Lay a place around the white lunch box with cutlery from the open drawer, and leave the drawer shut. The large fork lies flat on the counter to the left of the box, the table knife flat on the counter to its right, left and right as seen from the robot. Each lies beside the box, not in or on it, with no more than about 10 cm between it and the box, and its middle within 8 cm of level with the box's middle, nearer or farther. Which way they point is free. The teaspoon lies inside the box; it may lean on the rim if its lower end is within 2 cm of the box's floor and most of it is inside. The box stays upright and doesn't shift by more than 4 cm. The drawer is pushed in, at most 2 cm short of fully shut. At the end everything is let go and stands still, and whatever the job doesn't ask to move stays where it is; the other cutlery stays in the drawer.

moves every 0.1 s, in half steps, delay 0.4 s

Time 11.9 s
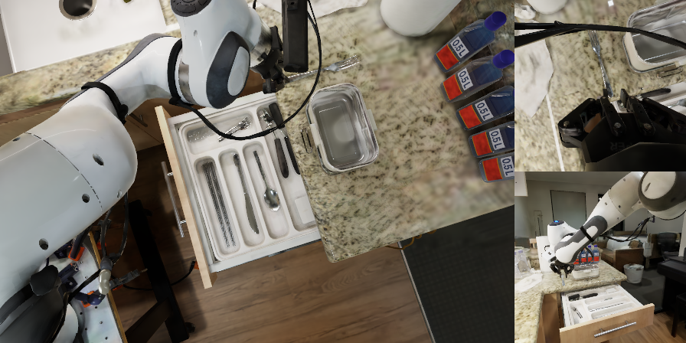C583 R518679326543590507497509400027e427583228

R445506330506580519500
R449506332506578519500
R450510335506578519500
R450514339506578519500
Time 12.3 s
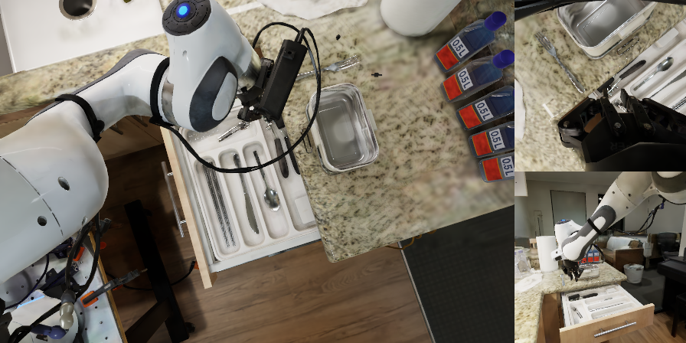C583 R509681306533594495454512412027e422573222

R448532352504576518500
R448548364504574518500
R450572394501558514500
R454590421502544510500
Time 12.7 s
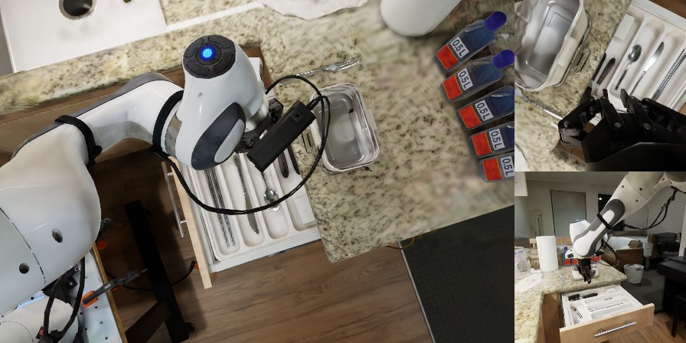C583 R508684289522597491427511433027e420568216

R463590451502528505500
R468588471500516504500
R474568481499510502500
R478548486499506502500
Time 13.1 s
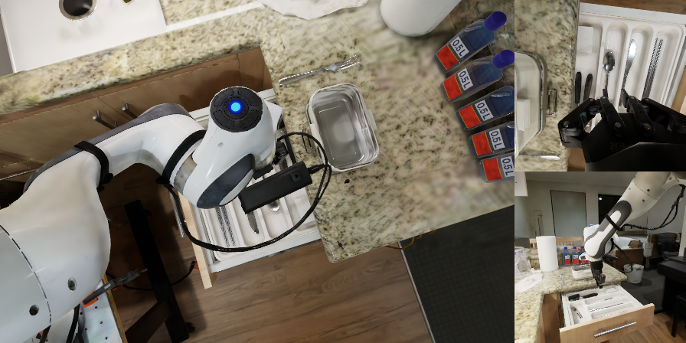C583 R505692272511599488408505460027e421566213

R482526486
R483510484
R485500485
R485498485
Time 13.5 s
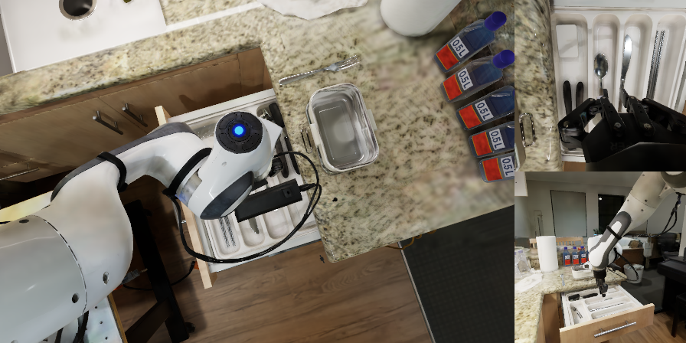C583 R503704269508599489406504467027e424569214

R485498485
R485498485
R485498485
R485498485
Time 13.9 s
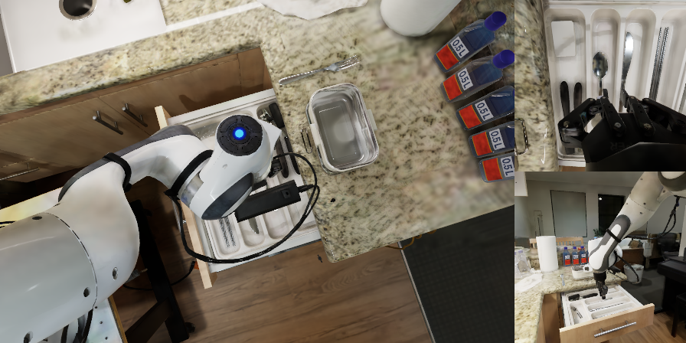C583 R503706269507599489405504468027e425571215

R489496487
R491492491
R495490497
R496492498
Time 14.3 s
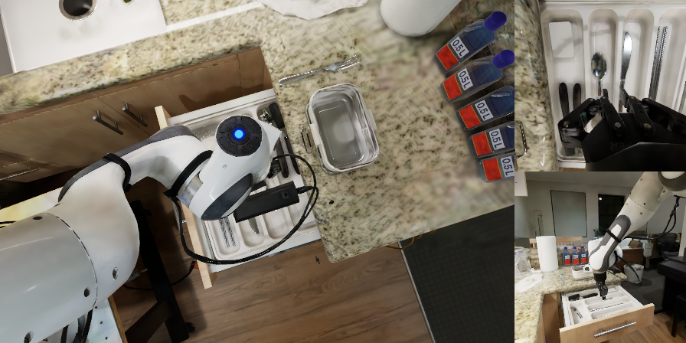C583 R502707268507599489405503469027e425571214

R497496501
hold
hold
R502504501
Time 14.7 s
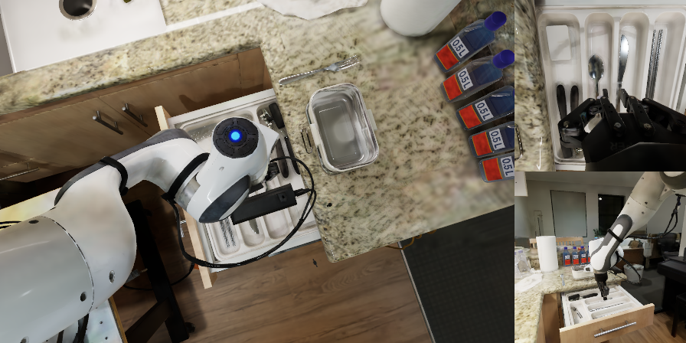C583 R501706267507599488405503469027e425570214

R504502502
R504502502
R504502502
R504502502
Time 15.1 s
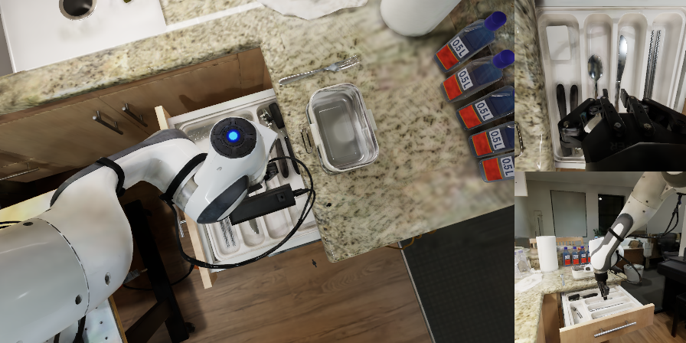C583 R500706267507599488405503469027e425569213

R504502502
R504502502
R504502502
R504502502
R504502502
R505516503
R508530502
R511544501
R515554501
R515554501498502499486
R514552503498502499486
R514546503498502499489
R512540504
R512530504
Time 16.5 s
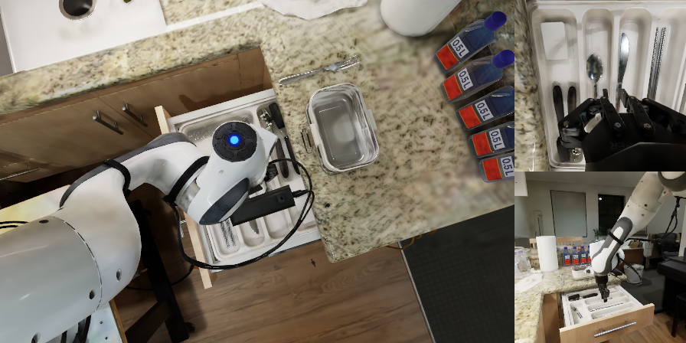C583 R500711267507599488405503469025e426571214

R510524503
R506518501
R503514499
R503510499
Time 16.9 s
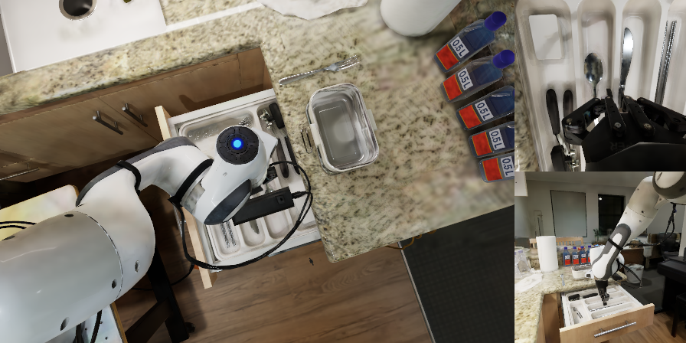C583 R501717267506599488405503470013e429575216

R503508499
R503506499
R503506499
R503506499
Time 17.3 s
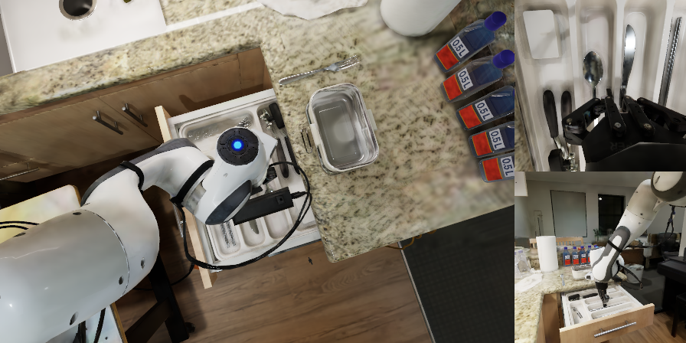C583 R501719267507599489405503470013e430576216

R503506499
R502504501
R502504501
R502504501
R502504501
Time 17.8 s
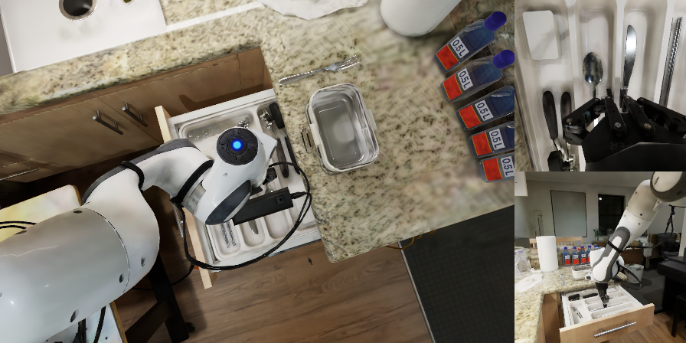C583 R501719266507599488405503470013e430576217

R498504499500500500522
R493504496500500500522
R487504495500500500519
R483504493500500500509
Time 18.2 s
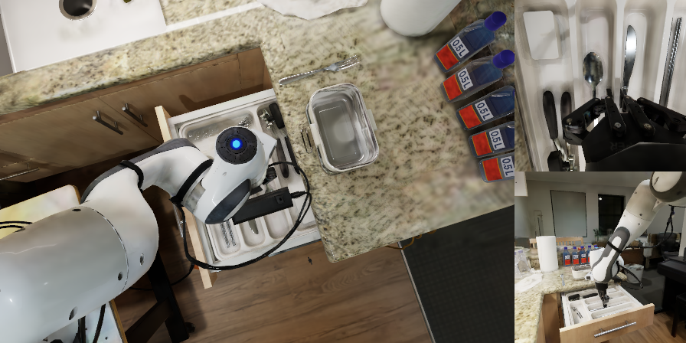C583 R501719266507599488405503470013e430576217

R483502493
R483502493
R483488493500498504500
R483476493498498508500
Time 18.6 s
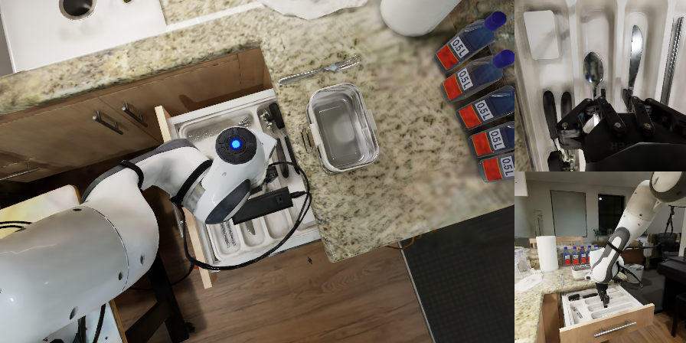C583 R501719267508599488405504470035e430576217

R483452493498498508500
R483430493498498508500
R484418496500498509500
R484416496500498509500
R470432488500498509500
R457450484501498507500
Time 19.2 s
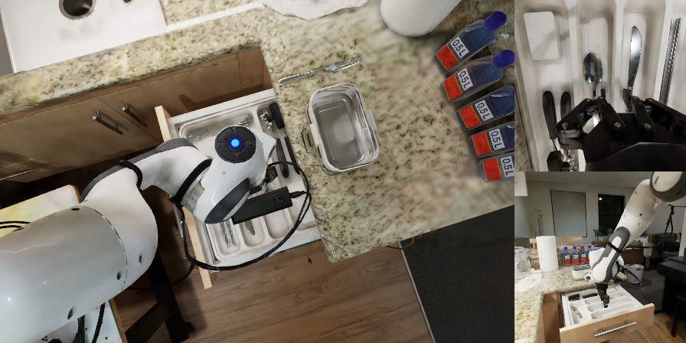C583 R501718266508599487405503470035e429576217

R443470479502498508478
R434480474502498510478
R443486479502498508482
R455488483503498506492
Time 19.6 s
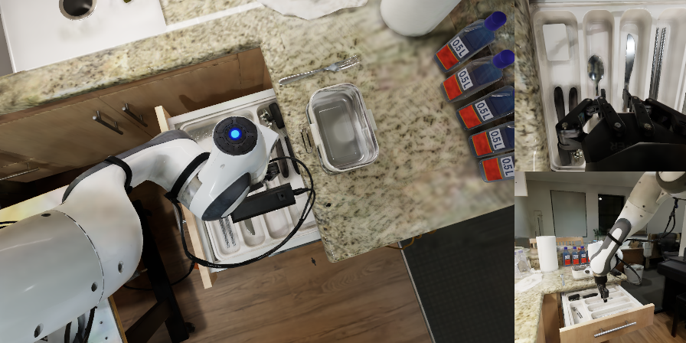C583 R501709267508599486405503470035e426571215

R469498490504500505500
R477508492504500505500
R482518495
R488528496
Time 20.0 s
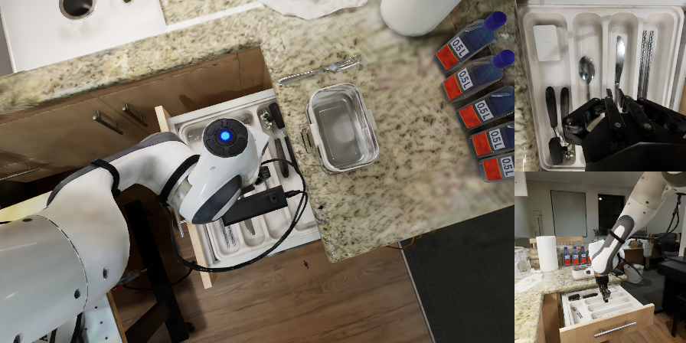C583 R496709265506599485405501469013e424569214

R494534499503500504513
R496540498503500504513
R498536499504502502510
R502530501
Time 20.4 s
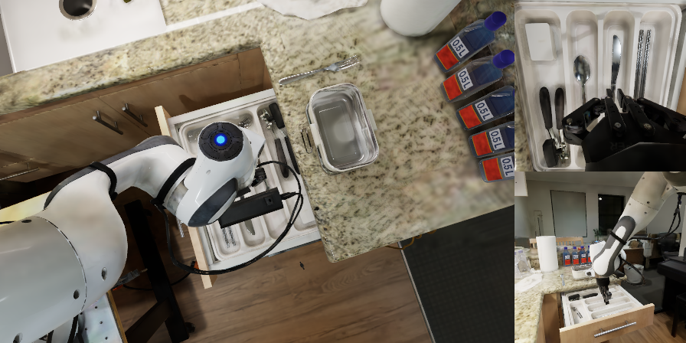C583 R494711264506599485405501469013e424569214

R502522501
R502516501
R502510501
R502506501
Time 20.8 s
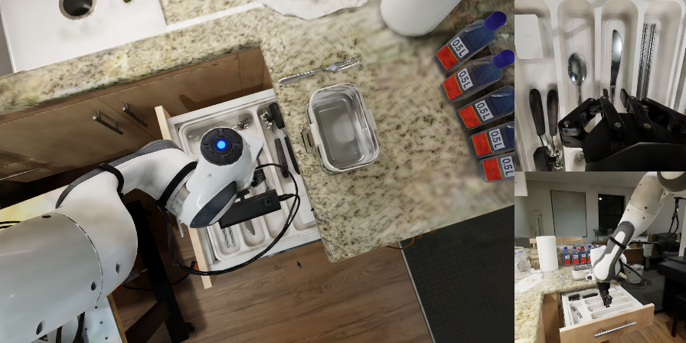C583 R493716264505599486405500469026e426571215

hold
R503502499
hold
hold
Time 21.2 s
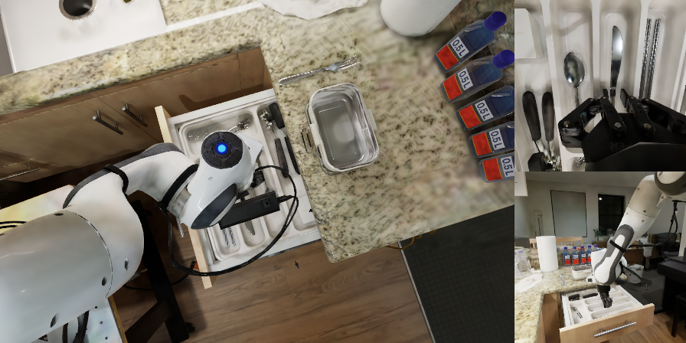C583 R492719264504599487405500469026e427573216

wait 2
R503502499500500500473
R503502499500500500473
R503502499500500500477
R501502498499500502487
R501502498499500502487
R501502498499500502487
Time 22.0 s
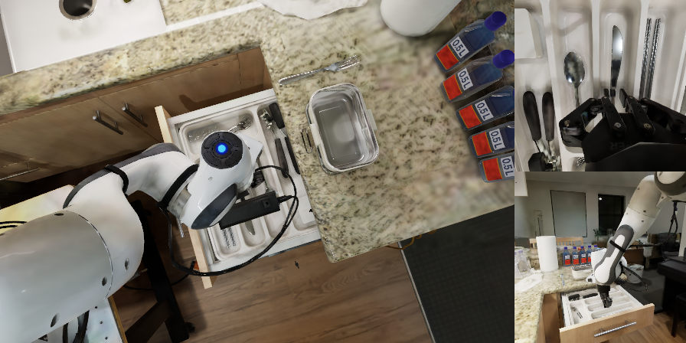C583 R493719264505599487405500469013e427573216

hold
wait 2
R497502501
R497502501
R496492500
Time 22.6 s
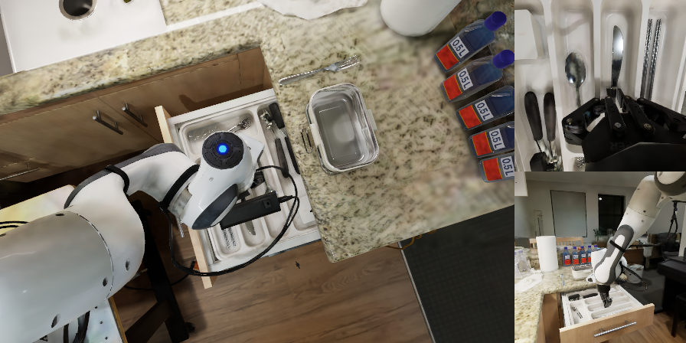C583 R493719264505599487405501469013e427573216

R494480499
R492446498
R488412496
R496360495499496502490
R501318494500492500490
R517302493501470503490
R529306493503452504490
R540328492502436505490
R549350492502428505490
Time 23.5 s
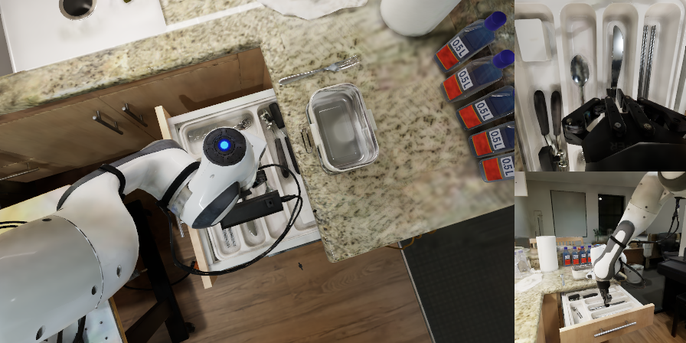C583 R495709264505599486405501469013e424569213

R562374494502424505490
R573390498502420505490
R589412500501420507490
R601426502501420507490
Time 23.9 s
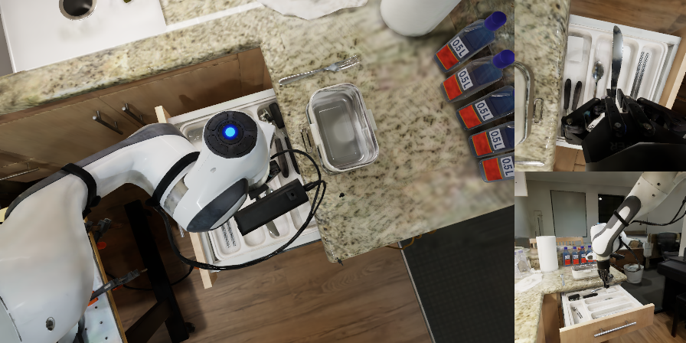C583 R503687263509599487414502449013e418561206

R613452506501420507490
R621472510502418508490
R627488513502418508490
R629494517504418509490
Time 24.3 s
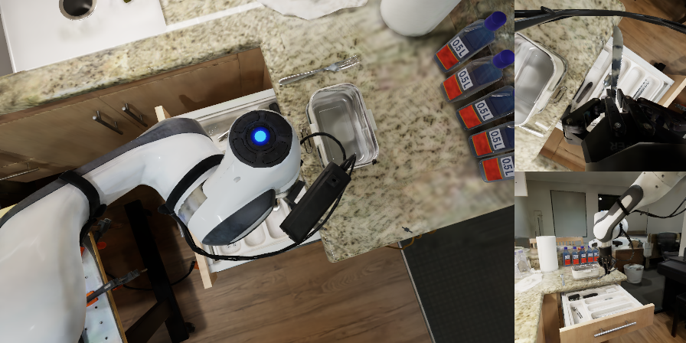C583 R519670260514599490443500418013e420561203

R632496521504418509490
R634498521505418507490
R628518523505428507490
R623538525506436506490
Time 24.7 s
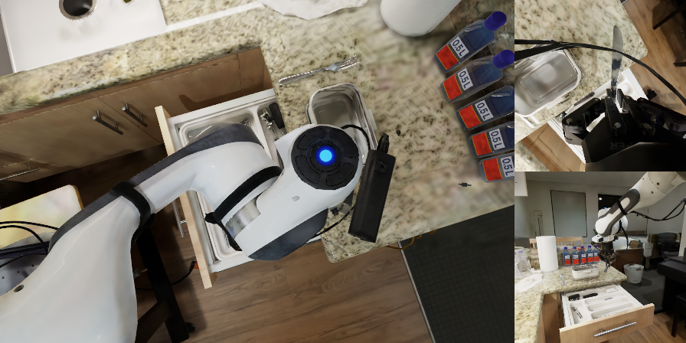C583 R536668257516598494475498403013e428567202

R597564527506456506490
R573580530507472504490e571634506
R543576530505484503490e552606500
R525564529505490503490
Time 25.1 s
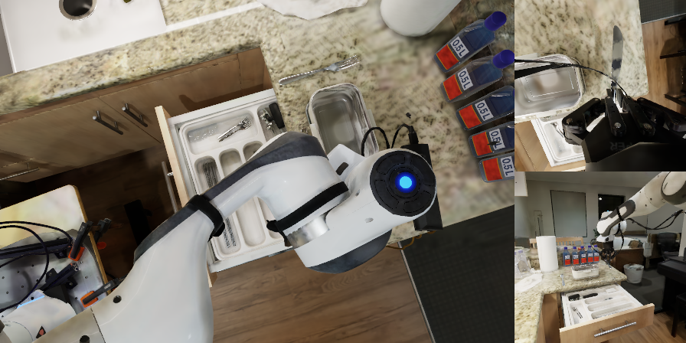C583 R557671255515599499515497401013e442582202

R511534526505492503490
R506512528504494500490
R500496530504494500490
R498488529504494500490e507512490
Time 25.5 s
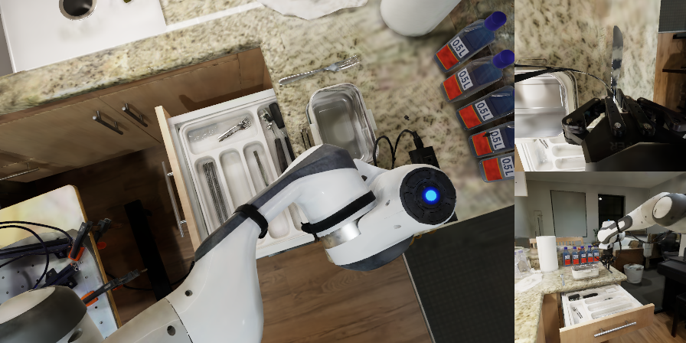C583 R566687255514599501524498403013e451597202

R498490529504494500514e507512488
R496494525504496500511
R495492522504498502511
R492492523
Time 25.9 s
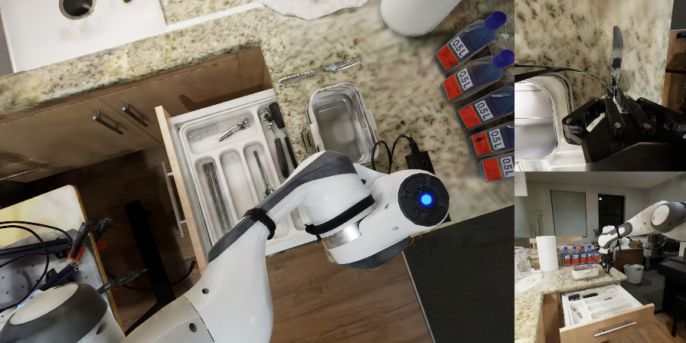C583 R567691255513599502524498403013e453603201

R489492526
R489492526
R487492525
R488492523
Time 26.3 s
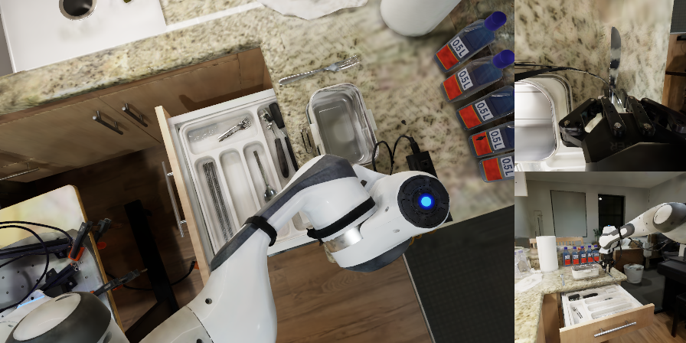C583 R568692256514599503525499403024e454604199

R492492516
R497492510
R500494504
R502496501
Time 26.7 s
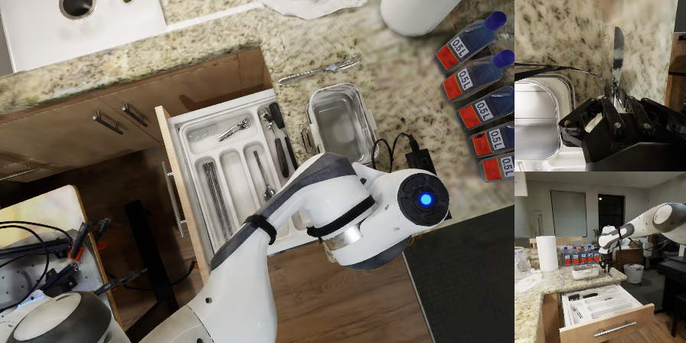C583 R567692258513599503526500403024e454604200

hold
hold
hold
hold
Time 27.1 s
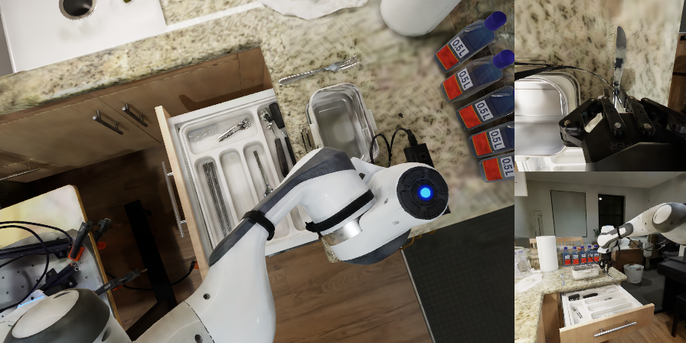C583 R566691259513599503527500404024e454604200

R495484497
R491468495
R461436488
R430406483500502500500
R390414473504524502500e441344423
R360432464504546505500e425330419
R347464455504562505500
